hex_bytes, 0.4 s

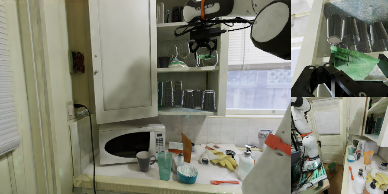R 338 -141 840, 23 81 53, -92 1 38, 75. Camera 569, 0 10 99, 100 2 0

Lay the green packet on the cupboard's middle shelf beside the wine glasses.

7FE8007FD800800800511
